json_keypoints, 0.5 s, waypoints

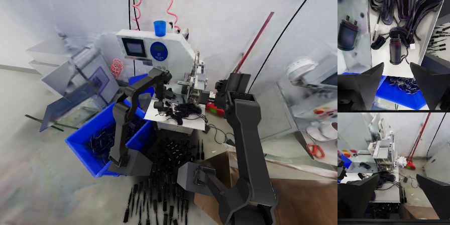R 356 -227 278, 77 0 -64, 0 -100 0, 86. L 401 86 97, 1 0 -100, -99 -10 -1, 60. Camera -23 -58 664, 53 11 -84, 20 -98 0
{"right": {"points": [263.4, -227.1, 355.0, 355.9, -174.2, 278.4, 355.6, -280.2, 278.2]}, "left": {"points": [400.0, 86.7, 217.3, 361.3, 82.2, 97.0, 440.7, 90.6, 97.6]}}

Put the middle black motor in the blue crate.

{"right": {"points": [263.4, -227.1, 355.1, 355.9, -174.3, 278.6, 355.6, -280.3, 278.4]}, "left": {"points": [405.8, 73.9, 206.5, 365.5, 71.1, 86.4, 447.0, 77.3, 86.7]}}
